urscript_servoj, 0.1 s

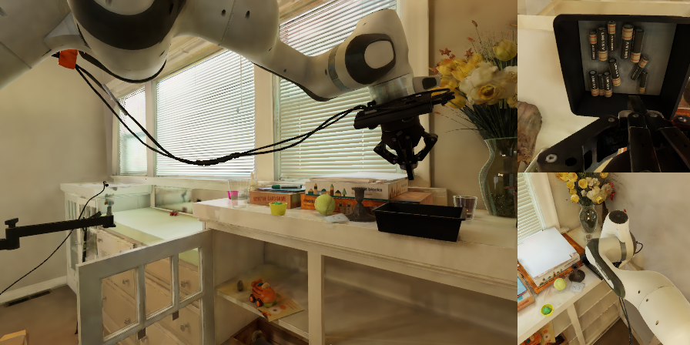R joints -16 45 1 -55 1 122 -26, 831 -215 135, 36 -5 -93, -17 98 -12, 0. Camera 197 -453 164, 62 78 -3, 78 -62 -2
servoj([-0.2754, 0.7898, 0.0216, -0.9560, 0.0213, 2.1375, -0.4467])
rq_move(255)

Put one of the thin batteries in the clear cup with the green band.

servoj([-0.3004, 0.8338, 0.0471, -0.8864, 0.0538, 2.1233, -0.4919])
